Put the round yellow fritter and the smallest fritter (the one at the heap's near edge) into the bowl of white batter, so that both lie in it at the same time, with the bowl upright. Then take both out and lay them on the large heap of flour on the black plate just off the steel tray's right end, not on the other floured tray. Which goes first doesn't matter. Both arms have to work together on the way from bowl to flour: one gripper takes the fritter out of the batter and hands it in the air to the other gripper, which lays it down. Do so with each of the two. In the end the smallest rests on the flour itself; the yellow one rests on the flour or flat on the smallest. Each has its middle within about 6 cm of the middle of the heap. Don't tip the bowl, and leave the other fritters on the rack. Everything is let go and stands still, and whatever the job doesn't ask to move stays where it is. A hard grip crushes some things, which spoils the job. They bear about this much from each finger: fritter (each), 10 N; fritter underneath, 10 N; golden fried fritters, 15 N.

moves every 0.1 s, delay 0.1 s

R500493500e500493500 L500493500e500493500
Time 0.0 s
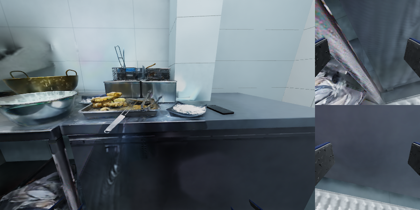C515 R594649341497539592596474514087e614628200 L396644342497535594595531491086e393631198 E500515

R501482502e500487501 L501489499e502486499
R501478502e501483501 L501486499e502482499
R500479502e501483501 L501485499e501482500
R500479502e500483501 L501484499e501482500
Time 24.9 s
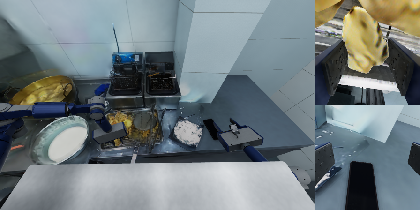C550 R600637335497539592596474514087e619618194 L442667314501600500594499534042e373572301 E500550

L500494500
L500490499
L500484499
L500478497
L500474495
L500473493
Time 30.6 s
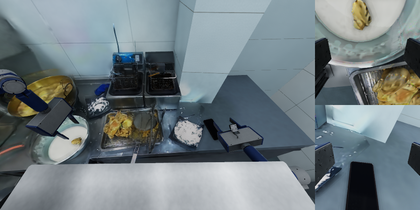C550 R600637335497539592596474514087e619618194 L388633319498600500510500600085e341559269 E500550

L553498521500496504500
L554499521500496504500
L556499521500497504500
L556500521500496504500
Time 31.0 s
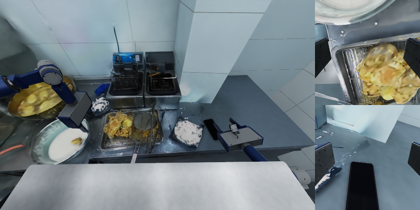C550 R600637335497539592596474514087e619618194 L411632328492600500503501600085e357555291 E500550

L555500521500495504500
L555500521500496505500
L555500520500496504500
L553508519500496503500
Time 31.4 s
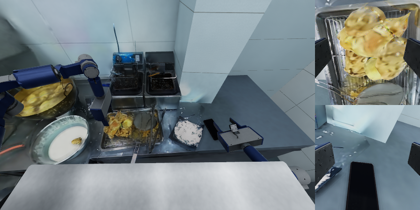C550 R600637335497539592596474514087e619618194 L431632337486599499496501600085e379551307 E500550

L551516519500497503500
L540522515500498503500
L529527511
L518521506
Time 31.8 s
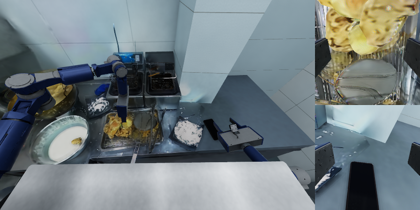C550 R600637335497539592596474514087e619618194 L453638346482598499491500600085e405553314 E500550

L510513502
L504506501
hold
hold
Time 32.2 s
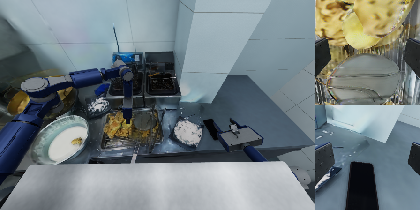C550 R600637335497539592596474514087e619618194 L457643347482598498490500599085e410557314 E500550

hold
L499504502500497500481
L498508504500495500481
L497515506500493501494
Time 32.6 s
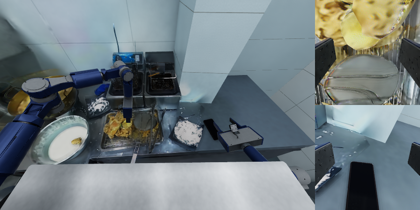C550 R600637335497539592596474514087e619618194 L456645348482598498488500599070e411558314 E500550

L496520507500491501500
L496523502500495500500
L495524499
L495521500
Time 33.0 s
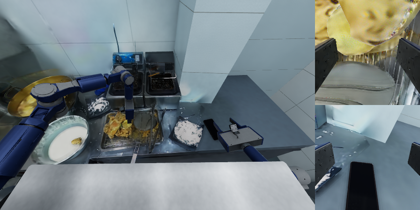C550 R600637335497539592596474514087e619618194 L455653350481598496479500598067e413562313 E500550

L497518502
L499510507
L500502511
L501506507
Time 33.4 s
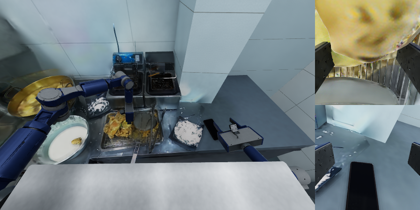C550 R600637335497539592596474514087e619618194 L453660351481598495479500598067e413566313 E500550

L501512502
L500513499500498500500
L499511499500497500500
L497507499500495500500
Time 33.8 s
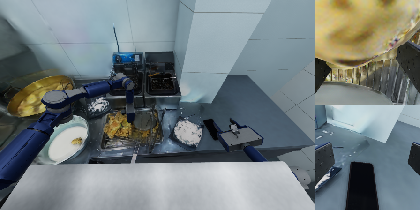C550 R600637335497539592596474514087e619618194 L453663353481598496478500597067e416569312 E500550

L496503499500493500500
L498500500500496500500
hold
hold
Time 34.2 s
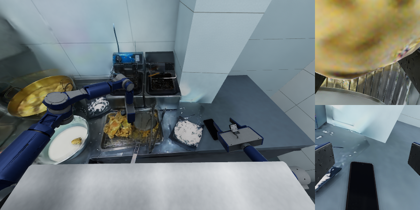C550 R600637335497539592596474514087e619618194 L453665353482598495472500596067e416570312 E500550

hold
L500500500500500500495
L500500500500500500495
L500500500500500500495
L500500500500500500495
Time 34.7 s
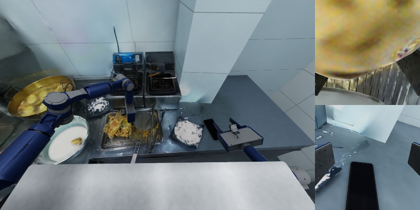C550 R600637335497539592596474514087e619618194 L453665353482598495471500596062e416570312 E500550

L500499500500500500495
L500500500500500500495
L500500500500500500495
L500499500500500500495
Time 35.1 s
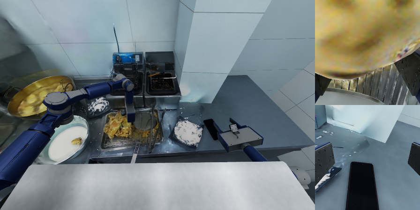C550 R600637335497539592596474514087e619618194 L453665353482598495471500596056e416570312 E500550

hold
hold
hold
L500500500500500500508
hold
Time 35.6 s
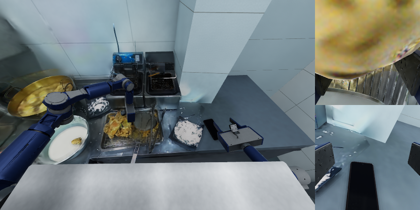C550 R600637335497539592596474514087e619618194 L453665353482598495471500596055e416570312 E500550

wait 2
L502495500
L503491500
L504486500
L505482500
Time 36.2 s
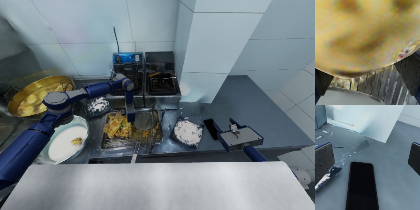C550 R600637335497539592596474514087e619618194 L453664353481598494471500596055e416569312 E500550

L504473499
L503465498
L503463499
L503464500
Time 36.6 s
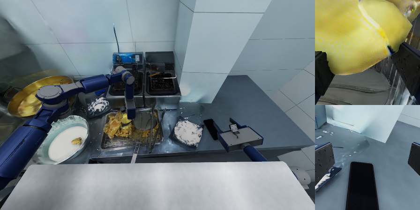C550 R600637335497539592596474514087e619618194 L455654352481598494471500596055e415564313 E500550

L502475500
L501484500
L500492500
hold
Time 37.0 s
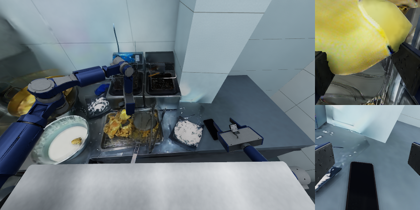C550 R600637335497539592596474514087e619618194 L456642352481598494471500596055e414557314 E500550

hold
hold
L496498498500501500500
L491495497500502500500
L479489494500506500500
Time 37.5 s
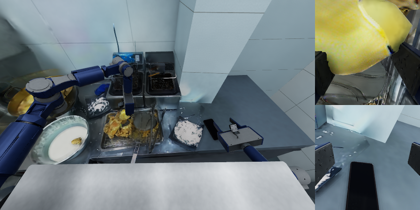C550 R600637335497539592596474514087e619618194 L455642351482598494472500596055e412556314 E500550

L470485490500509500500
L460482486500512500500
L451479484500515500500
L446482483500517500500
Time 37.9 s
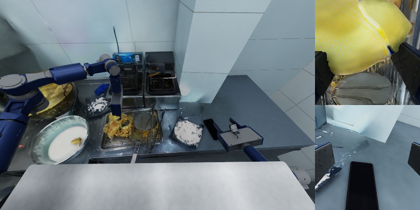C550 R600637335497539592596474514087e619618194 L441635345481598497488501599055e395552312 E500550

L444486481501519500500
L444492481501520500500
L443498480500521500500
L444500481500522500500
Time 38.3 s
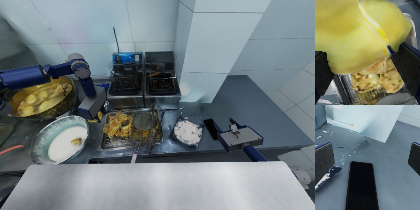C550 R600637335497539592596474514087e619618194 L420630338481598503515500599055e372550303 E500550

L443501480500522500500
L444502479500522500500
L442502479500521500500
L442502479500521500500
